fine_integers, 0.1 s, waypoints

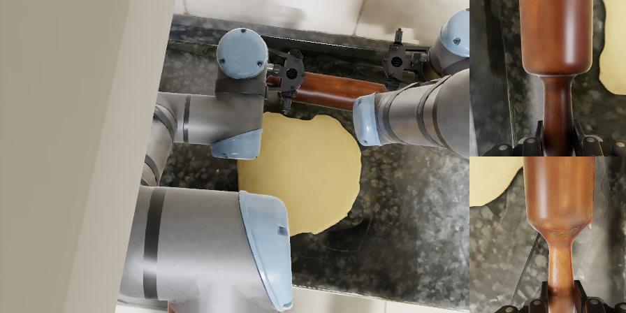R 457 -507 67, 3 -2 -100, 83 -55 4, 28. L 632 -236 63, 25 -16 -96, -80 52 -30, 30. Camera 118 12 1336, 29 -12 -95, -39 -92 0
45722,-50705,6672,27405,14716,276,2756,63239,-23579,6257,-14140,26141,-3957,2971

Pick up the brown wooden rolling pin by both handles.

45887,-48713,6786,27755,15217,-176,0,62825,-21275,6367,-14543,26340,-3147,0
